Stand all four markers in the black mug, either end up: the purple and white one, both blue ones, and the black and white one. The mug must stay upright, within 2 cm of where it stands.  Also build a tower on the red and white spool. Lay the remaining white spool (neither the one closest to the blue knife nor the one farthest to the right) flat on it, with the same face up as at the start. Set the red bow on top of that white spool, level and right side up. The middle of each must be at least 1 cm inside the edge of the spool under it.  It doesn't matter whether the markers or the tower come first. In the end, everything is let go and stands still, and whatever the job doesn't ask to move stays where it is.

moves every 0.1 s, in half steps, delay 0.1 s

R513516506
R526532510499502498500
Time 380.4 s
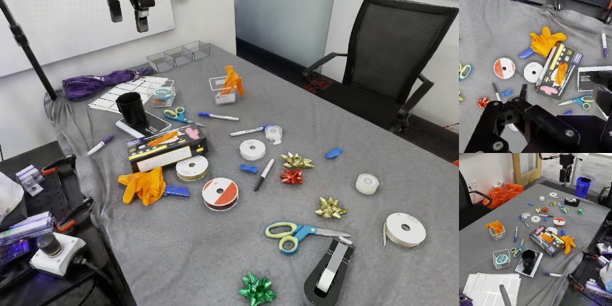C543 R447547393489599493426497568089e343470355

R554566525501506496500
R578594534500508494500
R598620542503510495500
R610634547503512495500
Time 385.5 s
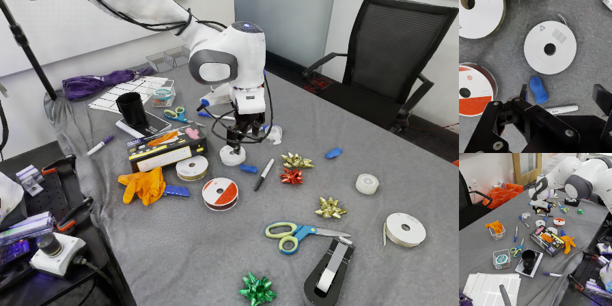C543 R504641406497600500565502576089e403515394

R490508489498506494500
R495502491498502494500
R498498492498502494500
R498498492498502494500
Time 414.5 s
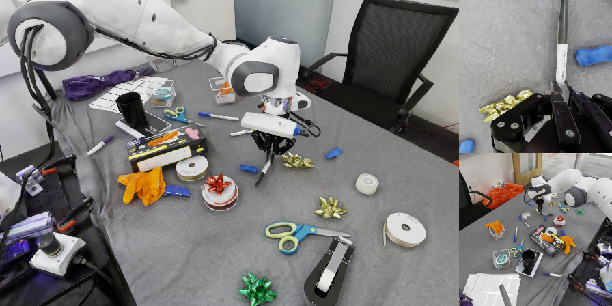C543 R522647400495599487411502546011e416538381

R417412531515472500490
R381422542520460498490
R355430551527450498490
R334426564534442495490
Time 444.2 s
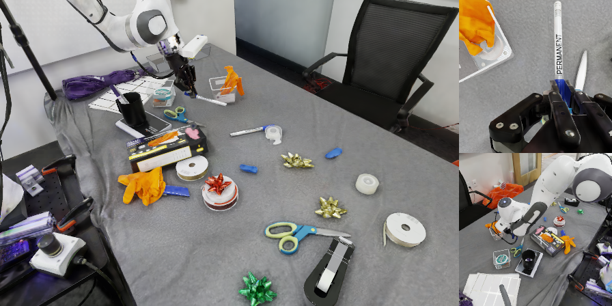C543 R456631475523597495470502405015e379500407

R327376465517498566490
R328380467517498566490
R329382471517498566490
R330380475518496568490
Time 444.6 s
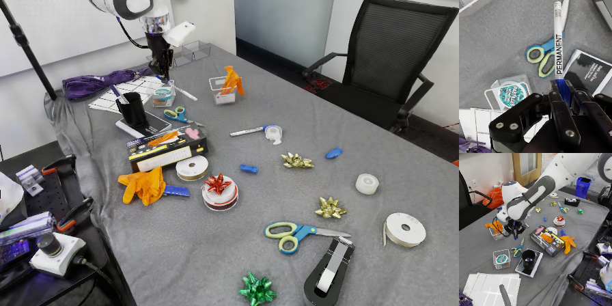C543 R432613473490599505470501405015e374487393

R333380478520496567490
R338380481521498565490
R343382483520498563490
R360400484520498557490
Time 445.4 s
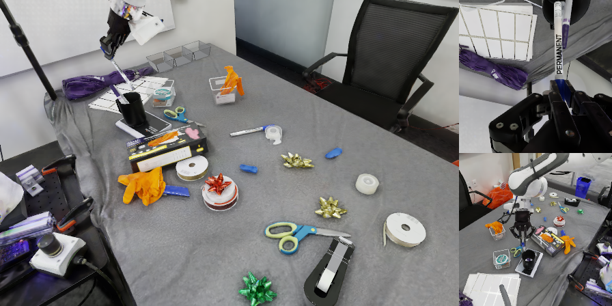C543 R394589470441579517471499404015e365478381

R476492497506500513490
R484486503507500508490
R487484506507500508490
R487482506507500508490
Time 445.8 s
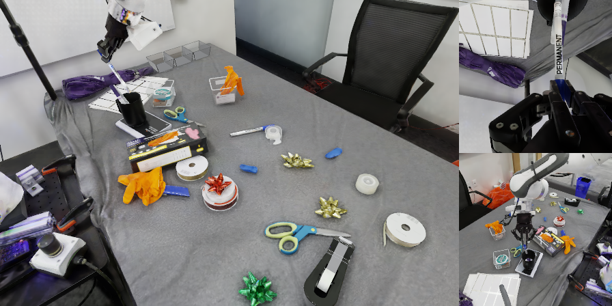C543 R392591468439577517471499404015e365478381

R489482506507500508490
R490484503504500507490
R494488500
R496490499
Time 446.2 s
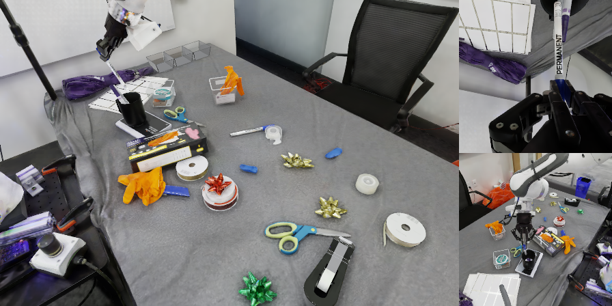C543 R391589469437575519471500404015e365478381

R498492501
R500494500
R500496500
hold
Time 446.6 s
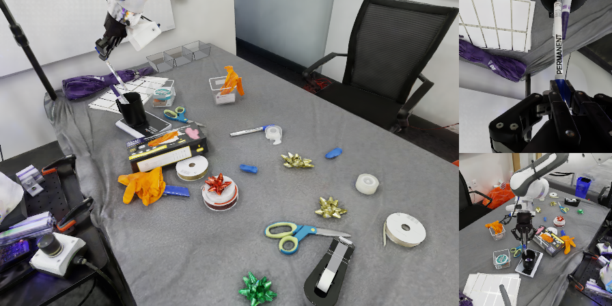C543 R390589469436574520471500404015e365477381

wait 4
R506518500
R511534501
R517558501
R523580501
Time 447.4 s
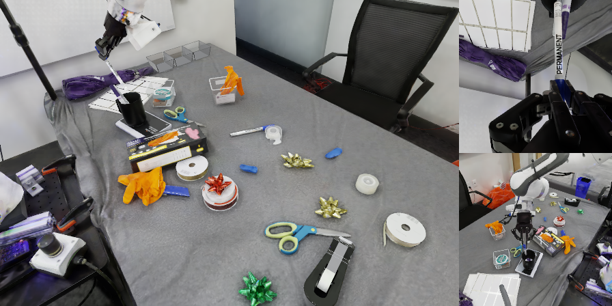C543 R390589469436574520471500404015e365478381

R528596503
R530604503
R528598503
R526588502
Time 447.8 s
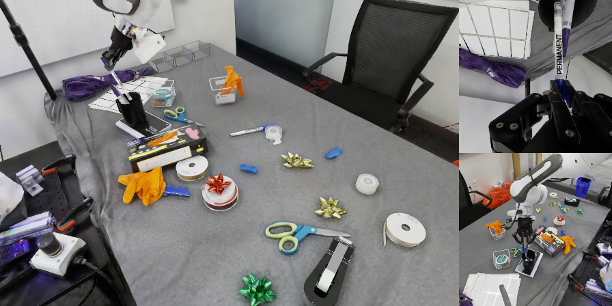C543 R392599468435573520471500404015e370481384

R524570503
R523554505
R521542506
R519536507
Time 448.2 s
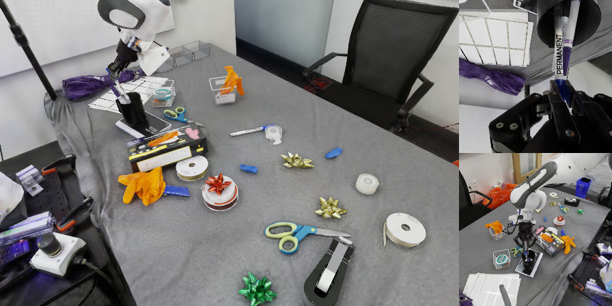C543 R393607468434573520471499404015e374483386

R516530505
R516526505
R516524505501500496516
R516524505500500494516
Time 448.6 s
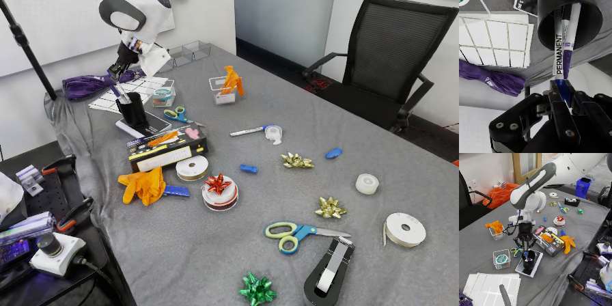C543 R393608468434573520471499404015e375484387

R516524505501500496516
R512522505501500496509
R507516502
R504510501
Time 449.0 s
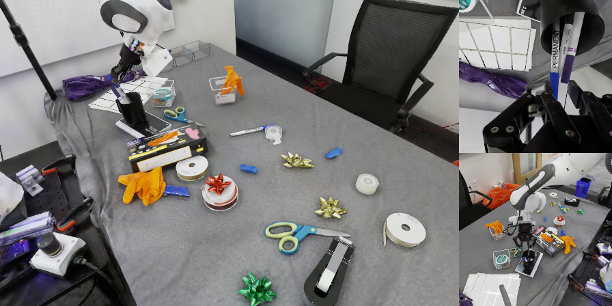C543 R395610468436574521470501405031e376485387

R501502502
hold
hold
hold
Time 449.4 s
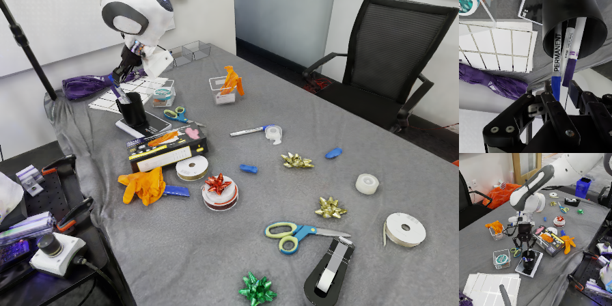C543 R395611469436574521470501405031e376485388

R499498496
R501498496
R501498496
R499498496
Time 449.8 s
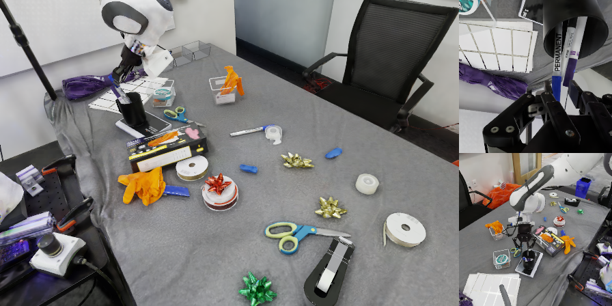C543 R395611469436574520471501404031e376485388

R499498496
hold
R505476496
R509454495
R534418487498498494500
R551390477495496491500
R593422462490488476500
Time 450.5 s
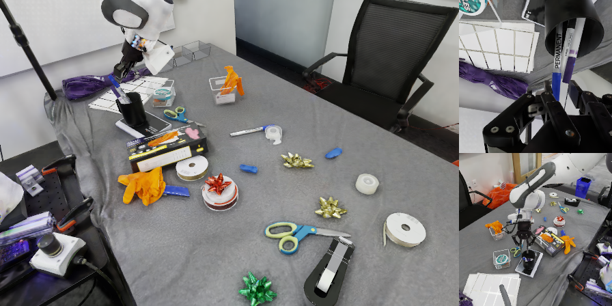C543 R399606468438576520472502404031e375484387

R626464449485482461500
R645516443484478451500
R655550446485478446500
R661570452489476440500
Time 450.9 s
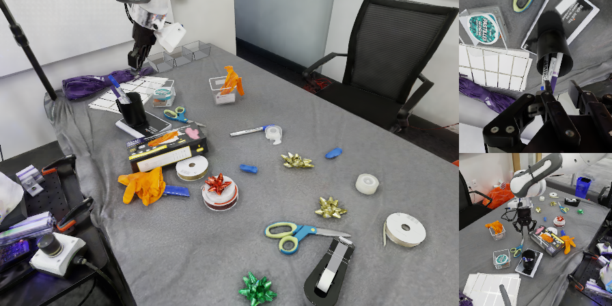C543 R419600460456589510482502402031e372482384

R663580458491474440500
R664584460495470439500
R662586456497470440500
R661586452499470439500
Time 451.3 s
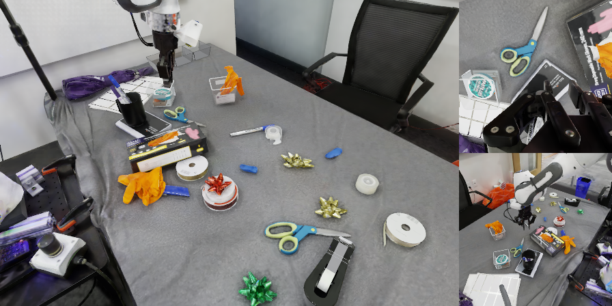C543 R446610453489599501495501400031e375484386

R660586449501470439500
R656584450504470440500
R652584451506470441500
R626586461506476454500
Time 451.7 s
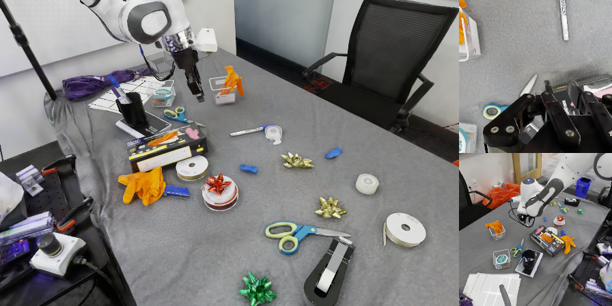C543 R472620445524597504511501401031e381489389

R604590471505482465500
R568584489503490478500
R547576502503494489500
R526554510
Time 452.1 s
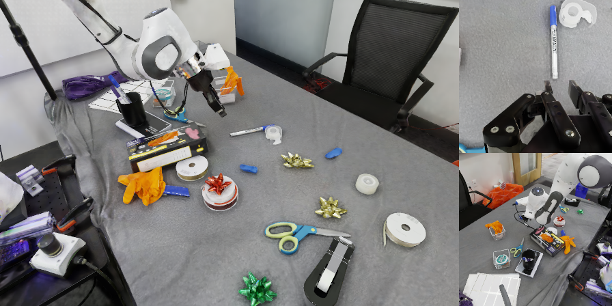C543 R487631439541591510522500402031e389497394

R518534509
R512520505
R509514501
R506514498
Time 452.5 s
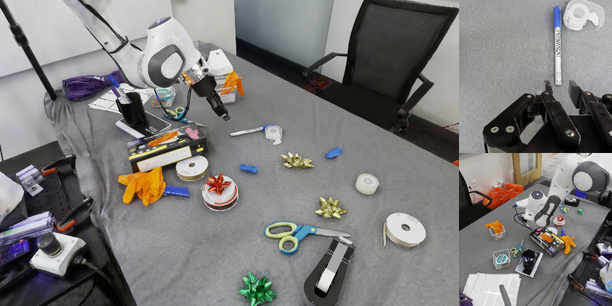C543 R489635441543590511524500403031e391502396

R503516497
R503516497
R503512497
R504508499
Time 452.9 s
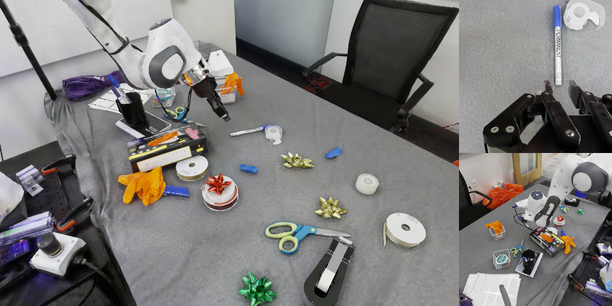C543 R489636441542590510523500403031e391502397

R504502499
hold
hold
hold
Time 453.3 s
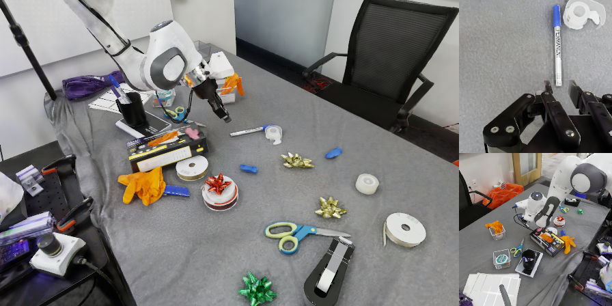C543 R490637441543590510522501403031e392503397

hold
hold
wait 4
R511514501
R525528500
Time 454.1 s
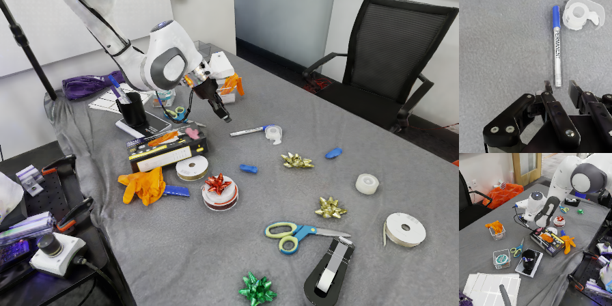C543 R490637441543590510522501402031e393504397

R546548500
R565566500498496501500
R568578501497494499500
R564582503497494499500
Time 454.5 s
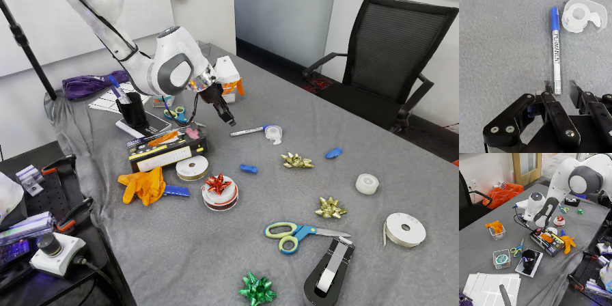C543 R495641440542590511521502402031e397508396

R546568506496494499500
R530552509497494499500
R520534510497492499500
R513522508497494499500
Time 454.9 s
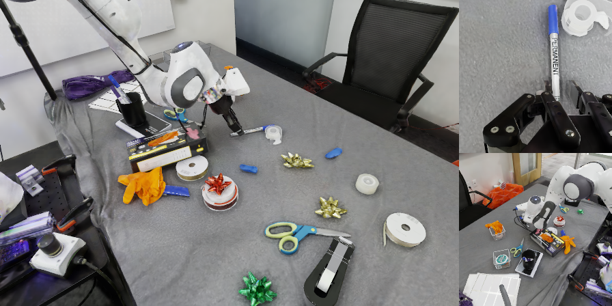C543 R501651440542590511521502402031e402517396

R510514505497494499500
R508510504497494499500
R505508503497494499500
R505506503497494499500
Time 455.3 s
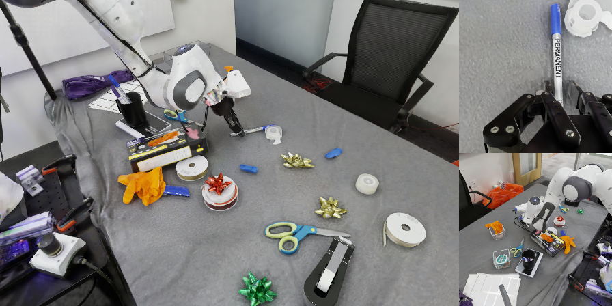C543 R501652440542590511521502402031e403519397

R505506503497494499500
R505506503497494499500
R504506501498496501470
R503504501498496501470
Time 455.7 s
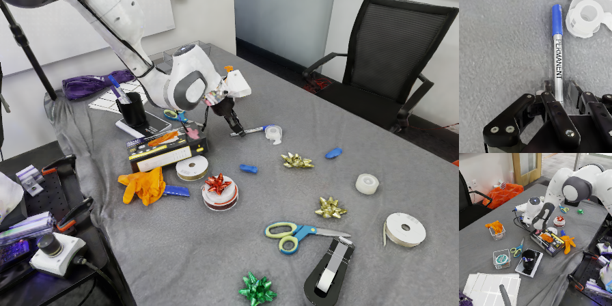C543 R502653441542590511523501403030e403519397

R502502499500498500472
R500500500500500500482
R500500500500500500490
R498500501500502500490
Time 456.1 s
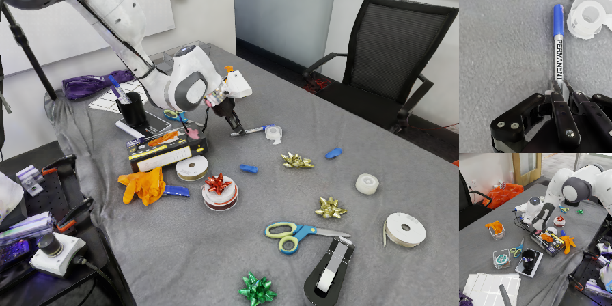C543 R502653441543590511524500403011e403520397

R498500501500502500490
R498478501
R498456501
R480418504500504506490
R461384504498506513490
R408374507493512530490
R360376509488518542490
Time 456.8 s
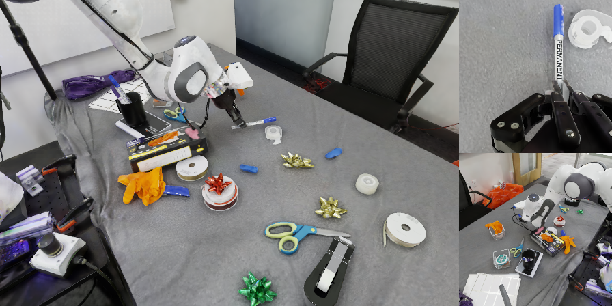C543 R503645443542590512523502403011e402515395

R321386511487520552490
R303396513489522556490
R299402510489522558490
R304406504491522557490
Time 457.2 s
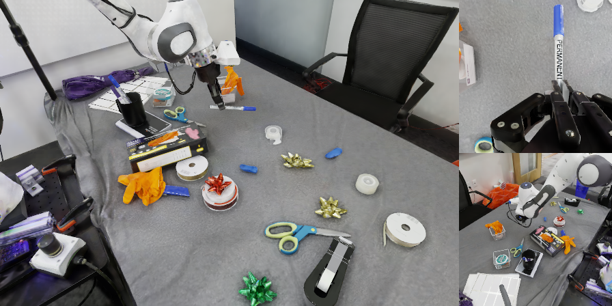C543 R482629450520598505513502401011e393500391

R310408502493522557490
R313408501494524554490
R316408503494524554490
R317408504494526554490
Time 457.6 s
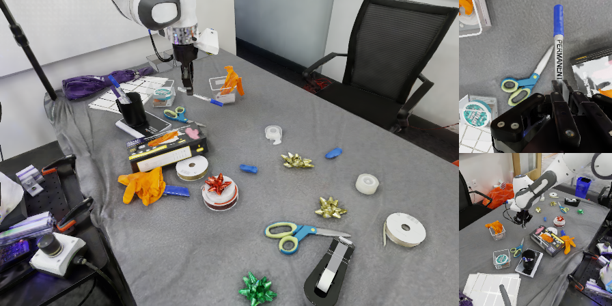C543 R456617455492600503503503400011e385491387

R317406506497528556490
R320406508499528555490
R322406507498528553490
R322406507500528552490
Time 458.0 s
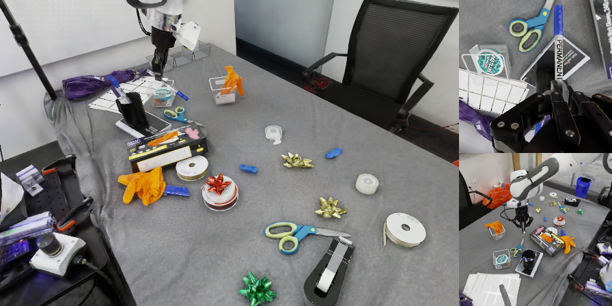C543 R431605461464593507491504401011e379485385

R326408508500526552490
R327408505501526550490
R349424500501522544490
R364440495500520540490
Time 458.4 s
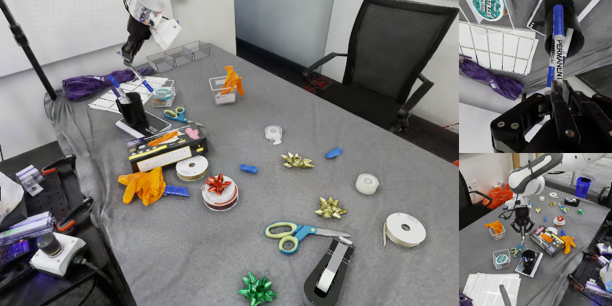C543 R407593467442580516479505402011e373481382

R405474486497516528490
R437502480495512518490
R463506476493508511490
R476502478494506506490
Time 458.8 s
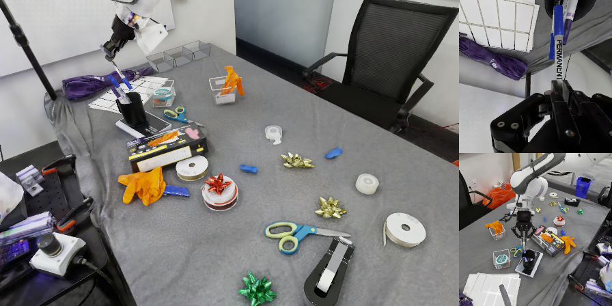C543 R394590468433572521473503404011e370479381

R484496484495506504490
R487492487496504501490
R487492487496504501490
R487492487496504501490
R489492487496504501490
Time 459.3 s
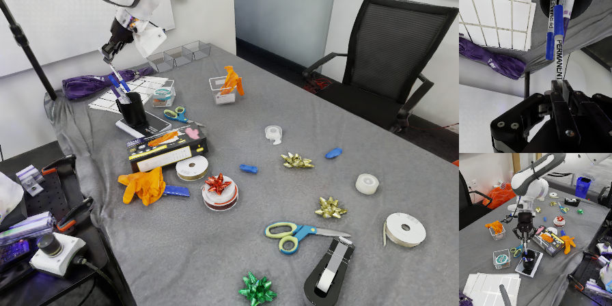C543 R393591467432571521472502404011e369479380

R492492488
R495492491
R496494495
R497496499
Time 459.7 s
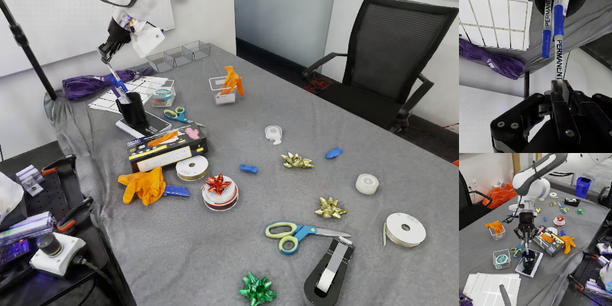C543 R392590466433571521471501404011e368478379

hold
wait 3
R506518504
R512534505
R518556505
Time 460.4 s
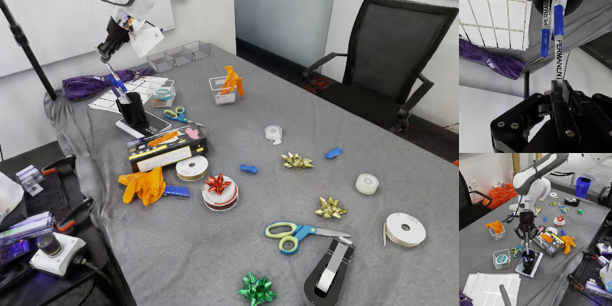C543 R392590466433571521470501404011e368478379

R525576505
R529590505
R531596505
R530590503503494497490
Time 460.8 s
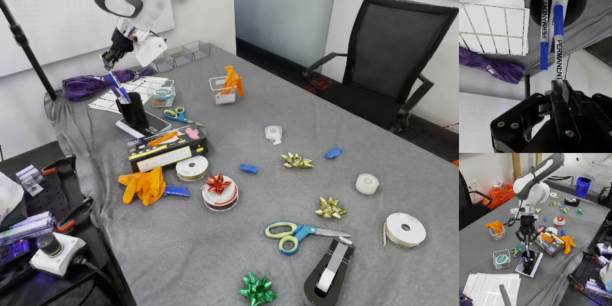C543 R393598465432570522468499405011e372481381

R528582503503494497490
R527566504503494495490
R523554505503492495490
R518544505503492495490
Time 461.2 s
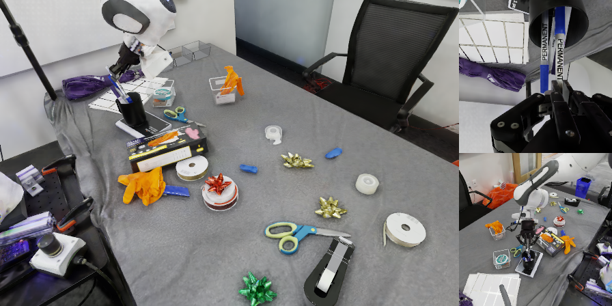C543 R395606464431569523467498406011e377484384

R516538505502490493490
R516534503502490493490
R514530504502490493490
R514528504502490493520
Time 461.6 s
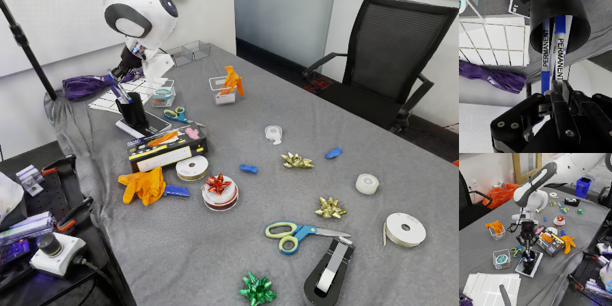C543 R396609465431569523467498406011e379485384

R513526502502492493520
R513526502502492493520
R511522503503492495511
R508514504501494497500
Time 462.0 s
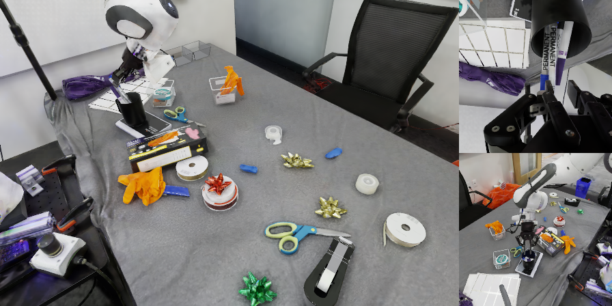C543 R396611464432570522469499405029e379486385

R506506504
R505500503
hold
R499496498
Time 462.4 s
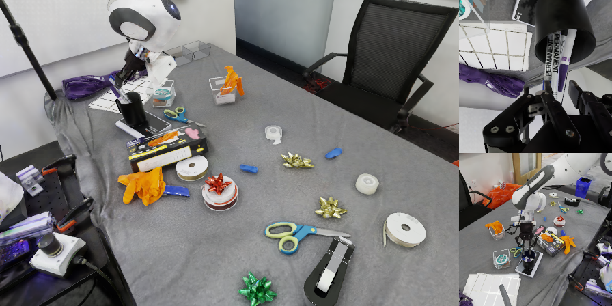C543 R397612465432571521471500404031e381487386

R497496497
R497498497
R497498497
R497498497
R497498497
R497498497
R497498497
R503478495
R506460494
R518422490
R525388488
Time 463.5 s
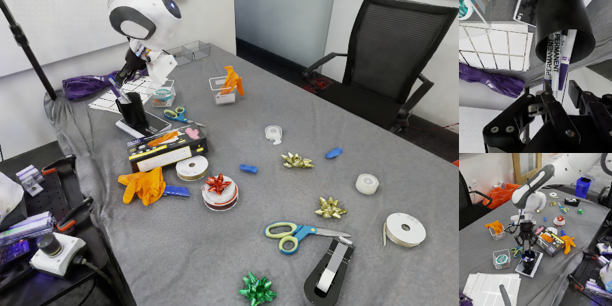C543 R398611465432571521471501404031e380486385

R535362485
R540348481
R540360481
R536376482496504501500
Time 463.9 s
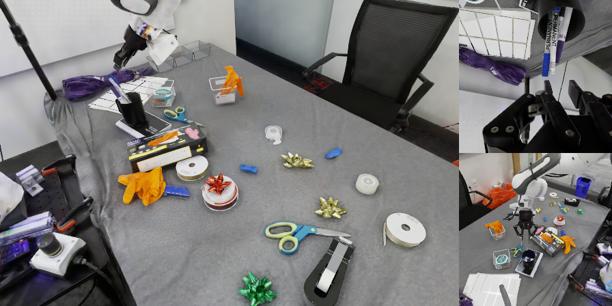C543 R403593464432571521472502404031e375482382

R527408485494504502500
R519432488494504502500
R510460491495502504500
R504478492495502504500
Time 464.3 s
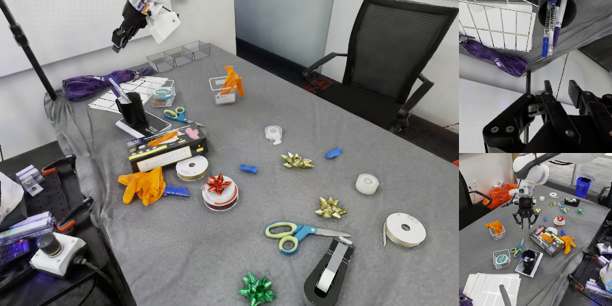C543 R408579463433571522472503404031e371480379

R502488493495502504500
R501490496495504504500
R501490496495504504500
R501490496495504504500
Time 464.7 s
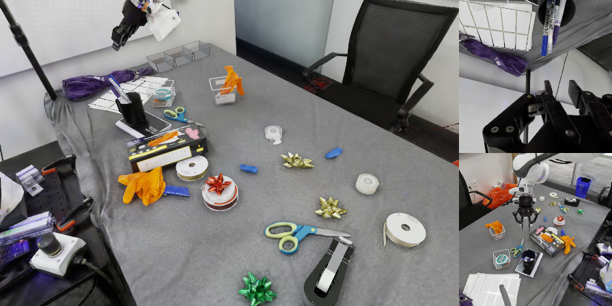C543 R408578462433571522472503404031e371479378

R501490497
R501494497
hold
hold
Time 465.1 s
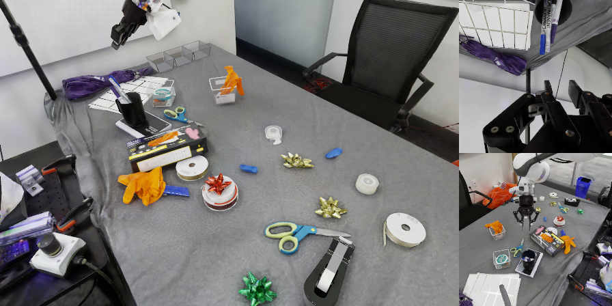C543 R408577462433571521470501405031e371479378

hold
hold
hold
hold
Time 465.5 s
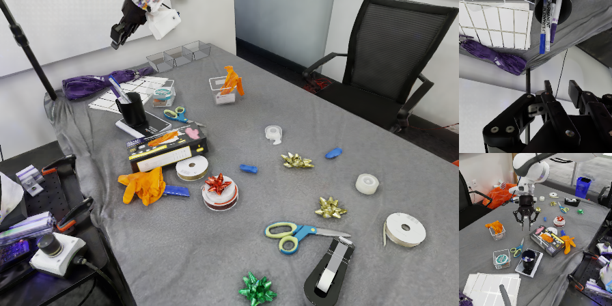C543 R408577462432571521470500404031e371479378

hold
hold
hold
hold
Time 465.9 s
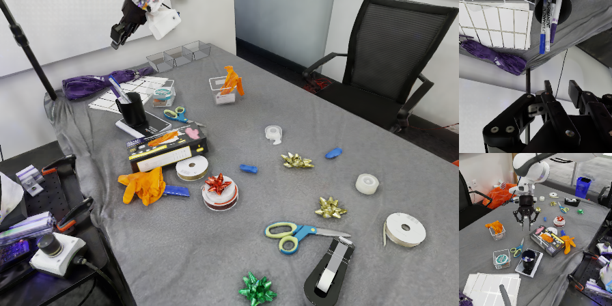C543 R408577462432571521470500404031e371479378

hold
hold
hold
hold
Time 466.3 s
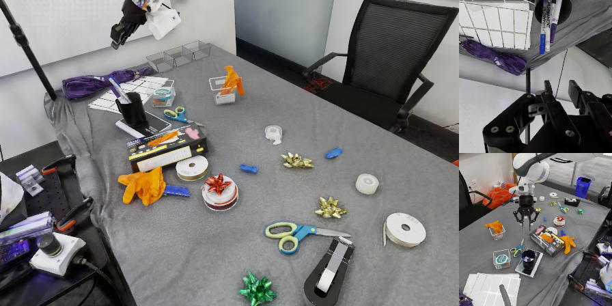C543 R408577462432571521470500404031e371479378

hold
hold
hold
hold
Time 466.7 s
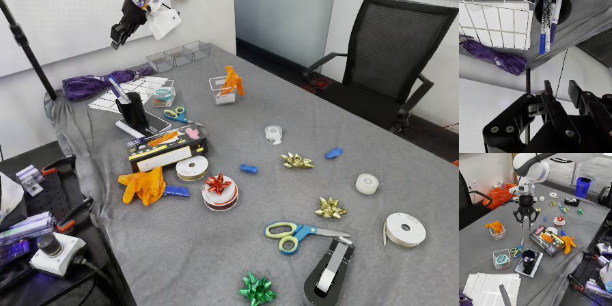C543 R408577462432571521470500404031e371479378

done
